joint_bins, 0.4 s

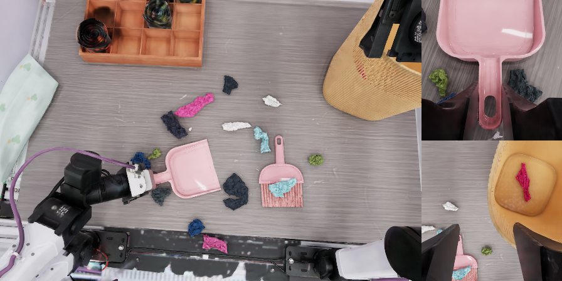R joints 2 108 133 -73 0 0, 437 -283 325, 67 4 -74, 5 -100 0, 63. L joints -17 54 14 -6 42 36, 178 145 47, 28 -79 -54, -94 -34 0, 25. Camera 161 -1 751, 18 1 -98, 7 -100 0

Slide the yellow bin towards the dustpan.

128 129 112 146 127 127 178 128 128 128 128 128 128 0
